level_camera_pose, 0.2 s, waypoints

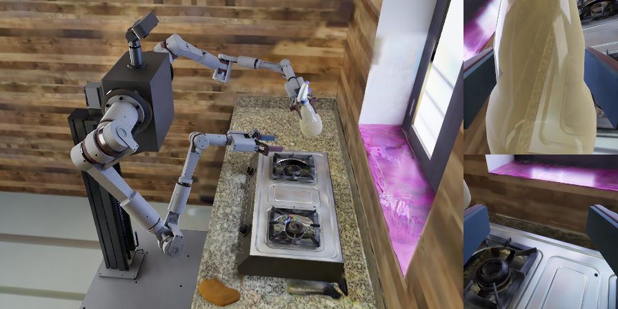R 170 820 1270, 93 24 27, 28 0 -96, 69. L 328 841 1538, 24 36 -90, -92 37 -10, 58. Camera 1176, 0 56 83, 100 0 0
R543705568593524527528500404069 L582710634524536410408537490058

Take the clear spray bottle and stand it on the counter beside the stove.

R543705568593524527528500404070 L582721641522535409405530488018
